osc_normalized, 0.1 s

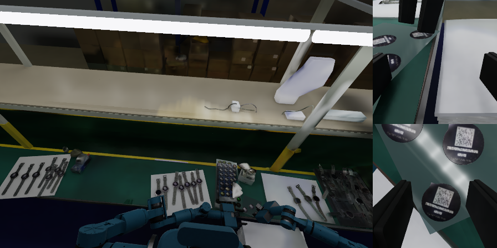R 378 -406 29, 23 25 -94, 74 -67 1, 41. L 344 -318 15, 10 -96 -27, -100 -10 0, 72. Camera -73 59 1272, 70 5 -71, 9 -100 3

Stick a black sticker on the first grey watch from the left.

[0.000, 0.001, -0.006, 0.000, 0.000, 0.000, -0.13, 0.000, 0.000, 0.000, 0.000, 0.000, 0.000, -1.00]
